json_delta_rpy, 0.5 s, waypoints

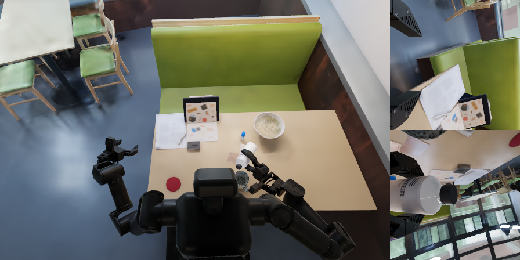R 365 -199 180, 80 58 -16, 25 -8 96, 66. L 481 464 139, 76 -29 -59, -36 -93 0, 108. Camera -171 49 1343, 52 1 -85, -2 -100 -2

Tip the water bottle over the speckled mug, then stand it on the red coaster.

{"right": {"position": {"x": -15.1, "y": -16.3, "z": -3.6}, "rotation": {"roll": -8.0, "pitch": -10.1, "yaw": 1.6}, "grip": 0.24}}
